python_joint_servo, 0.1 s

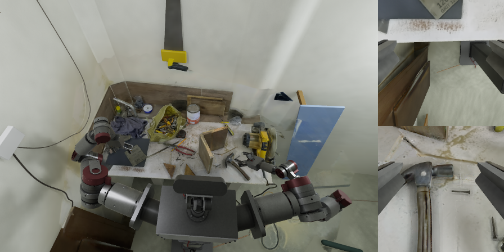R joints 100 -42 -111 -97 58 41 -11, 414 -298 118, 55 46 -69, 66 -75 3, 69. L joints 35 48 -66 -115 -79 130 -68, 321 461 300, 2 -1 -100, -3 -100 1, 82. Camera -183 17 1441, 53 4 -85, 6 -100 -1
right.servo_j([1.753, -0.739, -1.932, -1.690, 1.005, 0.715, -0.186])
right.gripper.move(0.069)
left.servo_j([0.617, 0.837, -1.156, -2.001, -1.385, 2.276, -1.184])
left.gripper.move(0.082)

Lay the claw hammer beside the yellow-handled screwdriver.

right.servo_j([1.643, -0.687, -1.947, -1.729, 1.045, 0.616, -0.198])
right.gripper.move(0.070)
